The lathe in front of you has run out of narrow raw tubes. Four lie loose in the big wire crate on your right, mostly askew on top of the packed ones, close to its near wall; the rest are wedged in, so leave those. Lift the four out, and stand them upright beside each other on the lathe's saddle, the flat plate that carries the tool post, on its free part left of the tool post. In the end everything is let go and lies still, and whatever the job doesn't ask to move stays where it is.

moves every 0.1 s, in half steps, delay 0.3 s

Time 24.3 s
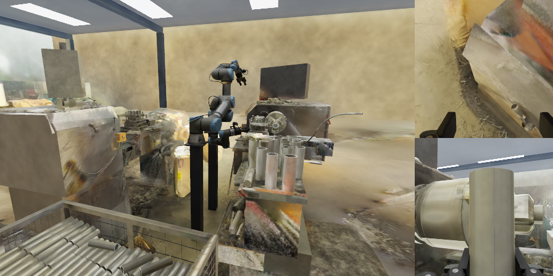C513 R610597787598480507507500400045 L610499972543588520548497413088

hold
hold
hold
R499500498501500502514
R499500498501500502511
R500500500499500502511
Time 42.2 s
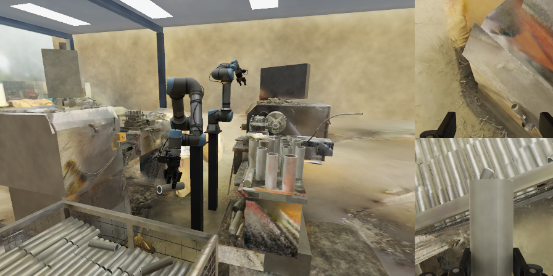C513 R454639553490596475421508560045 L610499972543588520548497413088

R589458637517458508490
R589460639518456505490
R589462639518456505490
R590464641518454503490
R590464641516454504490
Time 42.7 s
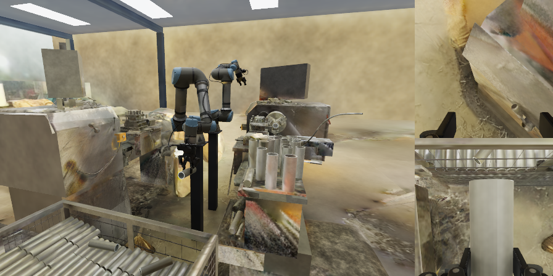C513 R474629584490598485405495530045 L610499972543588520548497413088

R590464641515452502490
R592464640515450502490
R590468641516448500490
R590468641516448498490
R586470644515448496490
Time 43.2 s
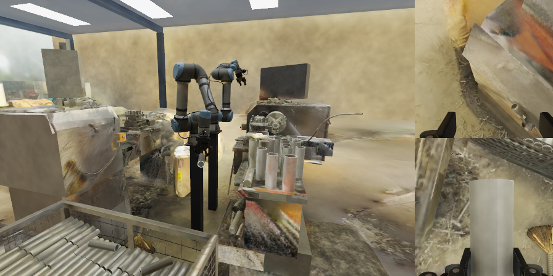C513 R495620616491599494401491492045 L610499972543588520548497413088

R586468644513446496490
R586470644513444494490
R586470644513442494490
R582470645514440492490
R579470648512440492490
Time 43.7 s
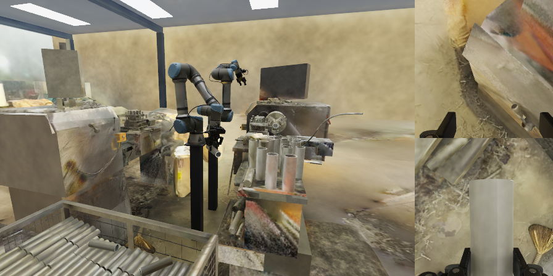C513 R516612649495600502413497451045 L610499972543588520548497413088

R575470649511440489490
R573472650511438489490
R571474648511438487490
R567476649508438485490
R566476652507438481490
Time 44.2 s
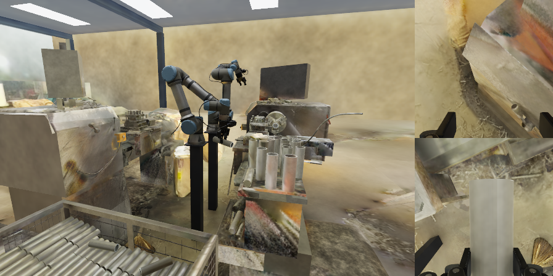C513 R535604682501599510446509416045 L610499972543588520548497413088

R562478655507438481490
R561480657507438479490
R559482658506440477490
R560484660506442471490
R561486657505444467490
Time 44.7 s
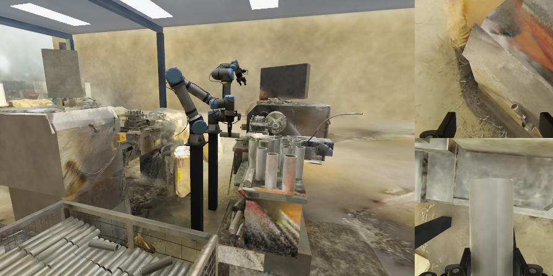C513 R550598717508598518495519402045 L610499972543588520548497413088

R561488657502446462490
R563490657499450459490
R569490655499456451490
R573490654499460446490
R571492642498468442490
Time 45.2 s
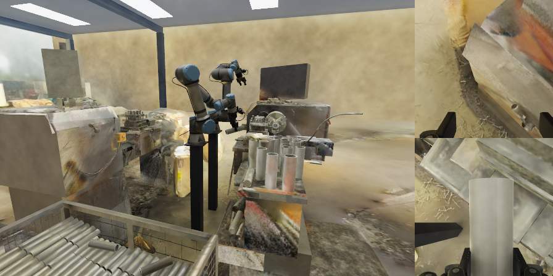C513 R564594754525593528543515411045 L610499972543588520548497413088

R571494634496474443490
R567492614500486440490
R564490601501492437490
R549488571506502440490
R540490553508506446490
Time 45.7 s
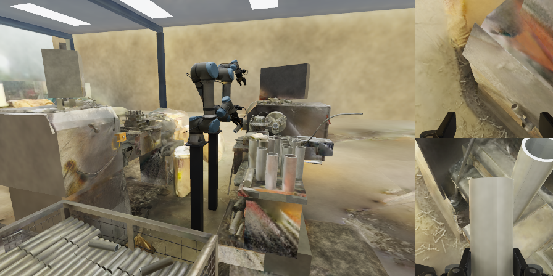C513 R582591786556574537564489424045 L610499972543588520548497413088

R525490524512512453490
R515492510513514457490
R505492488516516462490
R499494475519516465490
R494496458524518468490
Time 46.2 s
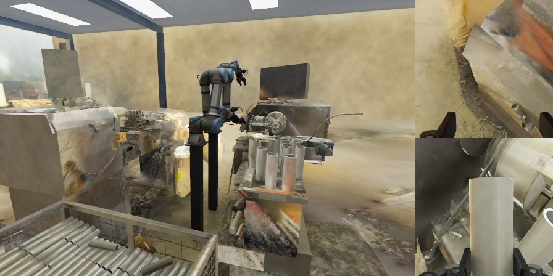C513 R590588798582544537552470420045 L610499972543588520548497413088

R490498449527520470490
R492502436534524474490
R498504428539524477490
R510512431540522480490
R520518438537520483490
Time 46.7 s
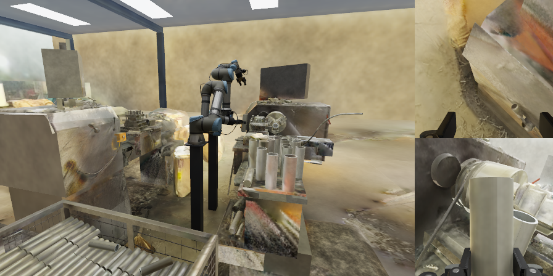C513 R589585788596510528529477407045 L610499972543588520548497413088

R528526461526514489490
R530532475517510493490
R525530493
R516524498500500500490
R509514502
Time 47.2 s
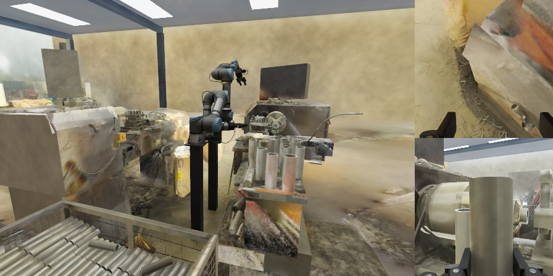C513 R593588777599493515515500401045 L610499972543588520548497413088

R502508499
hold
hold
hold
hold
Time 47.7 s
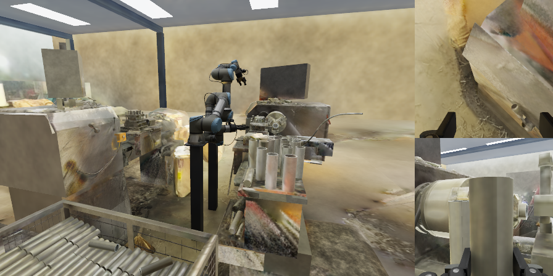C513 R596591776599492514514501401045 L610499972543588520548497413088

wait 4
R507508502499500502490
R511514503499500504490
R513520501
R510518499501502504490
R506516500
R504512501
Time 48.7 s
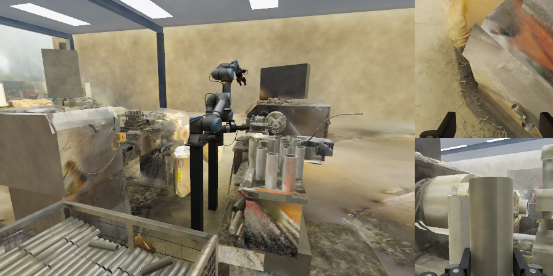C513 R597594777599494514514501401045 L610499972543588520548497413088

R502506499
hold
hold
hold
hold
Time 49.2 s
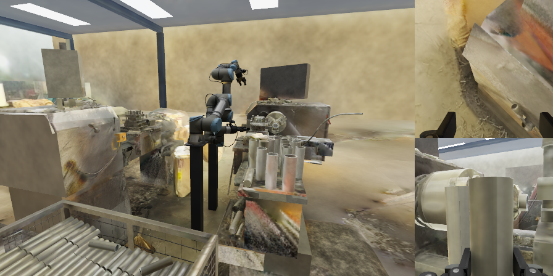C513 R598596777599495514514501401045 L610499972543588520548497413088

hold
R502502499498500501514
R502502499498500501512
R500502500498500501512
R499502498500500500510
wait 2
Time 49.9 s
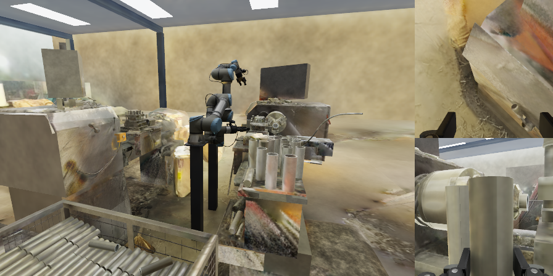C513 R598596777599495514514501401052 L610499972543588520548497413088

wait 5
R494488500
R485476498
R472462496
R463458494498498501500
R450446500494490502500
